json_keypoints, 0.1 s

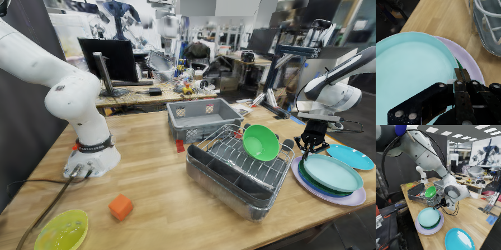R 500 -53 67, -47 59 -66, 88 40 -26, 4. Camera 187 577 536, 80 -24 -55, -27 -96 2
{"arm": {"points": [555.8, -123.8, 146.6, 489.6, -57.7, 70.5, 510.3, -48.3, 64.2]}}

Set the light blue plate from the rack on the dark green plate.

{"arm": {"points": [563.9, -121.1, 128.7, 499.4, -53.7, 52.5, 517.4, -45.6, 47.2]}}
